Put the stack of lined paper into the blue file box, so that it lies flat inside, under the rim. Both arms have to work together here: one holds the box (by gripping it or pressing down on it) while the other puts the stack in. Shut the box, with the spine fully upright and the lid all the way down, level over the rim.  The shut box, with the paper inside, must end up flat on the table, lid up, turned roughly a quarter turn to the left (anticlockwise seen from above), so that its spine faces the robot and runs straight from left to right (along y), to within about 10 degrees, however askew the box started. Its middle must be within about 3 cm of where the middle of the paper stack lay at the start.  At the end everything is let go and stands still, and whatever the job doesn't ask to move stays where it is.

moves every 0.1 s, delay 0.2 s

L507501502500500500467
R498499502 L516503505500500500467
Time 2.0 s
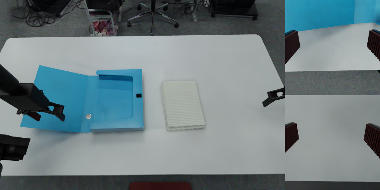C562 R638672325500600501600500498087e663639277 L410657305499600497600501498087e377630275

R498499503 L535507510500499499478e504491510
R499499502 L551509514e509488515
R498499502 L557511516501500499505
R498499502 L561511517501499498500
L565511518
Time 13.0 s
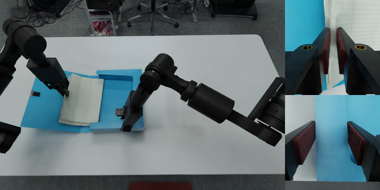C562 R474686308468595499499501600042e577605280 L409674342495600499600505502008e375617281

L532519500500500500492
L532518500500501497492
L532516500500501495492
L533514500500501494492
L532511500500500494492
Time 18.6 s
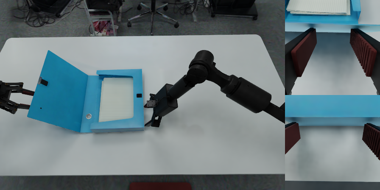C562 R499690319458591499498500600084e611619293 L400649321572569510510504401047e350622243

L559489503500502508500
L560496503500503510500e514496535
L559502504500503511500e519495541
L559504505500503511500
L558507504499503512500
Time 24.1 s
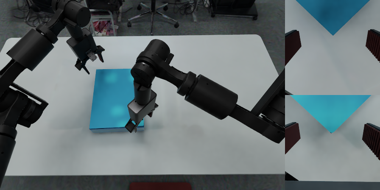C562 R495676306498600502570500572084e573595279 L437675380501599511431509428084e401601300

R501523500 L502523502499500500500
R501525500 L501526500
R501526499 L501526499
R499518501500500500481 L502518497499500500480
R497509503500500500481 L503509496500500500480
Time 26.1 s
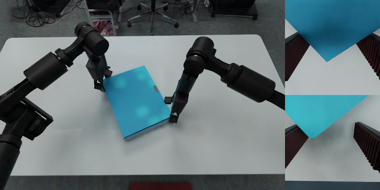C562 R533690322497600499523502597064e611608297 L450688361497600506478505403064e402613296

R543501529500484499500 L529501467498484499500
R541500530500483499500 L533501467499483499500
R540500531500483499500 L535500467499483499500
R536500529501484499500 L536500468499484499500
R531500528501485499500 L536500468499485499500
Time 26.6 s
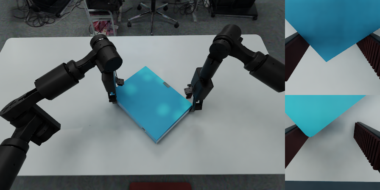C562 R556690336498600498488502599064e626606300 L464688344496600503513503401064e407618295

R530500528500484499500 L540500467499485498500
R529499529500483500500 L543500467499484498500
R527499529501483500500 L547500468499484499500e537514494
R525499528501483499500 L549500468499484499500e540513492
R521499525500485499500 L548500470500485498500
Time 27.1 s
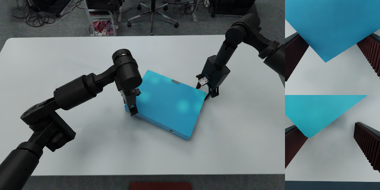C562 R572690351500600498454502589064e633602302 L483689328497600500547502412064e419624293

R517499522500487500500 L545500473500487498500
R513500517501489500500e498499500 L536500480500490499500
R509500513501492500500 L529500485500493499500
R505500508500495500500 L520500490499495499500
R503500505500497500500 L514500493499497499500
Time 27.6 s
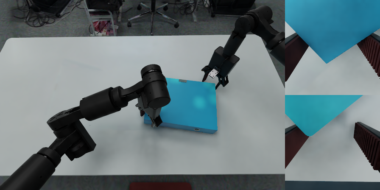C562 R583690363501600499432501574064e632599303 L504689314499600499569500428065e436628290

R501500502 L507499497
L503499499
hold
hold
hold
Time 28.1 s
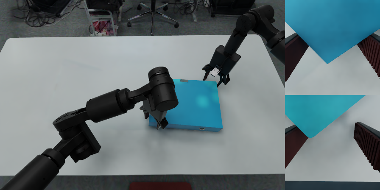C562 R584690365501600499429501570064e632598303 L509689312499600498572500431065e440628289

R501500501500500500521 L500500499501500500521
R502500502500500500521 L499500498501500500521
R504498504500500500516 L496499496500500500515
R506497505500500500505 L494498496
R508489504 L490488496
R511481504 L487478497
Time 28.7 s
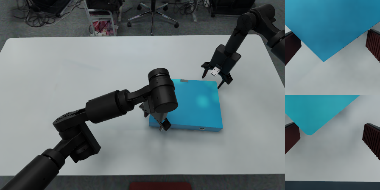C562 R584690366501600499429501570084e632597303 L509688311500600499572499430084e439628289

R517471502 L483469503
R522464500 L478464508e489483513
R528464498 L475466513
R532466496 L473470517
R525476497 L478478514
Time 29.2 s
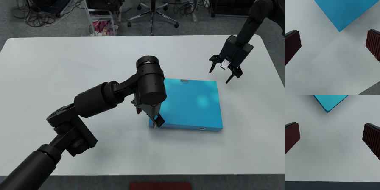C562 R592677366500600499429501570084e638593304 L501675312500600498572499430084e435625292

R516486498 L484485510
R508493499 L491493505
R503498500 L497498502
hold
hold
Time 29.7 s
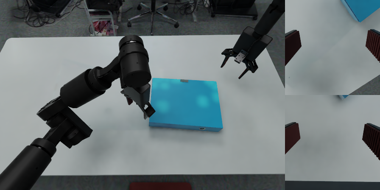C562 R600667365500600500429500570084e647588303 L493666317500600499572499431084e431620296

hold
hold
hold
hold
hold
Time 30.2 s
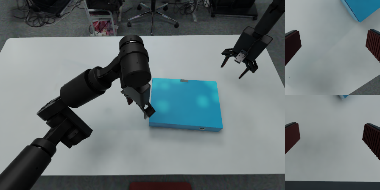C562 R600667365500600500429500570084e647588303 L493666317500600499572499430084e431620296

hold
hold
hold
hold
hold
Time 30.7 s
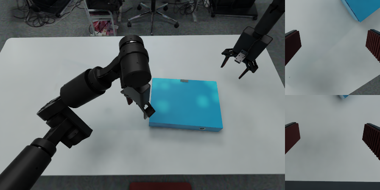C562 R600667365500600500429500570084e647588303 L493666317500600499572499430084e431620296

hold
hold
hold
hold
hold
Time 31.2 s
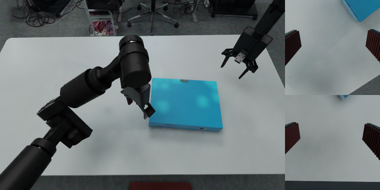C562 R600667365500600500429500570084e647588303 L493666317500600499572499430084e431620296

done
